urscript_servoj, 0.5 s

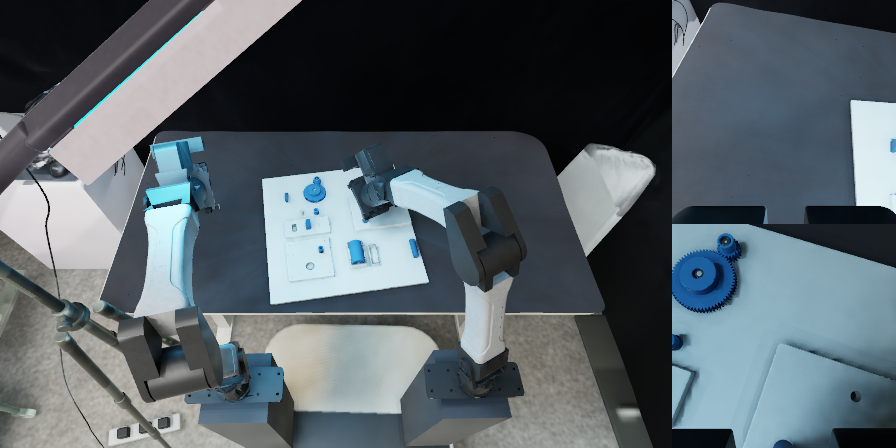R joints 27 112 78 -24 0 1, 398 -49 52, 47 23 -85, 44 -90 0, 13. L joints 12 73 65 -36 0 0, 329 317 197, 70 15 -70, 21 -98 0, 0. Camera -194 41 917, 55 -1 -84, -2 -100 0
servoj([0.4644, 1.9510, 1.3594, -0.4255, 0.0022, 0.0107]) # right
rq_move(209) # right
servoj([0.2069, 1.2742, 1.1276, -0.6334, 0.0016, -0.0077]) # left
rq_move(255) # left

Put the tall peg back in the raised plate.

servoj([0.4655, 1.9852, 1.3906, -0.4424, -0.0028, 0.0049]) # right
rq_move(255) # right
